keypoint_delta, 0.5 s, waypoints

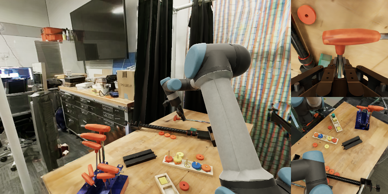R 257 386 927, 43 89 -15, 31 1 95, 10. Camera 465, 0 24 97, 100 2 0

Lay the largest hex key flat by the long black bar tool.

R524524528504500511498500492
